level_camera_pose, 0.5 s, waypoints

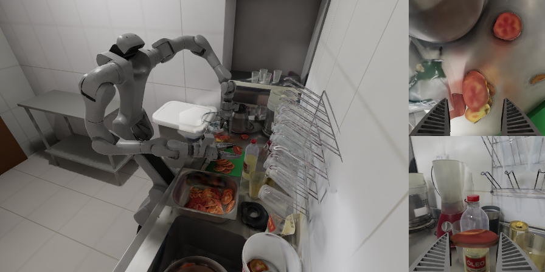R 169 668 832, 96 20 21, 20 4 -98, 79. L 154 798 1243, -1 100 0, 51 1 -86, 90. Camera 878, 0 56 83, 100 0 0
R542667458596520521520504402079 L539699561499600500551501414090

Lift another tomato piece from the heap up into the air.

R543667455596520519518504402073 L539702561499600500555500416091
